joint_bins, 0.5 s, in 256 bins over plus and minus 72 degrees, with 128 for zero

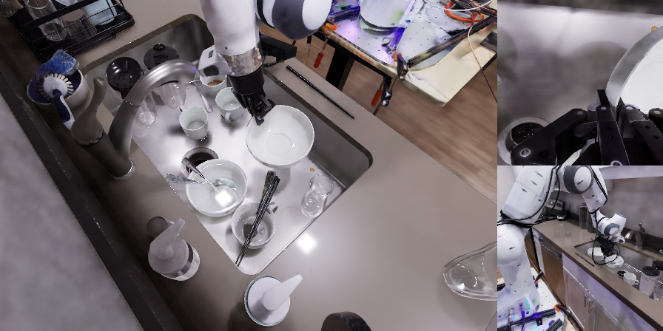R joints -14 35 15 -110 5 139 -6, 601 43 -20, -9 22 -97, -2 97 22, 8. Camera 903 339 536, -31 -34 -89, -74 67 0

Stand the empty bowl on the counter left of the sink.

128 128 128 128 128 128 128 0
